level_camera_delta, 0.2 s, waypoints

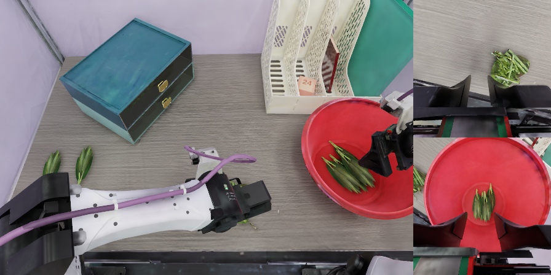R 392 567 282, -41 74 53, 82 4 57, 71. L -11 642 179, -17 84 52, 97 6 22, 40. Camera 707, -1 86 50, 100 2 0

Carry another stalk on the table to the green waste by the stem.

R489460503507495501501 L474491504499504495499
